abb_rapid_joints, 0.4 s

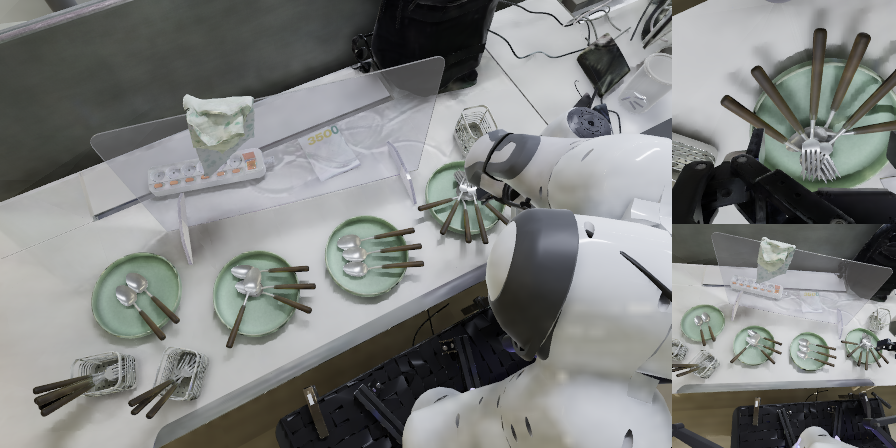R joints -18 7 -27 -143 16 155 -37, 342 -354 165, 10 -3 -99, 38 92 1, 89. Camera 138 173 1039, 34 -17 -92, -45 -89 0
MoveAbsJ [-18.3,7.4,-26.9,-143.5,16.4,154.6,-37.3], vmax, fine, tool0;
g_MoveTo 88.6;

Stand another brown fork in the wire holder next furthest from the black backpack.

MoveAbsJ [-18.5,8.8,-26.1,-145.3,18.8,157.8,-39.3], vmax, fine, tool0;
g_MoveTo 48.5;
